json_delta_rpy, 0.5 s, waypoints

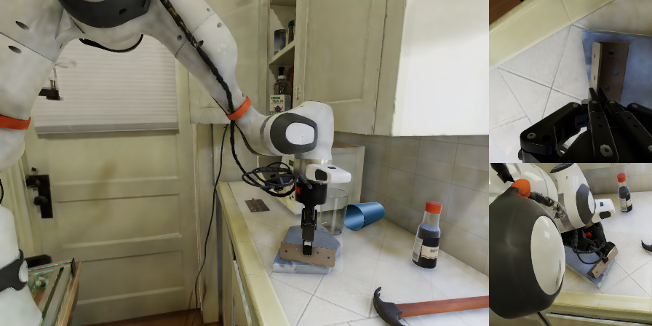R 607 -126 52, -12 -11 -99, 68 72 -16, 4. Camera 236 -530 366, 44 88 -19, 89 -45 0

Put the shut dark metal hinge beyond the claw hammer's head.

{"arm": {"position": {"x": -2.6, "y": 1.6, "z": 0.2}, "rotation": {"roll": 0.0, "pitch": 0.0, "yaw": -0.2}, "grip": 0.00}}
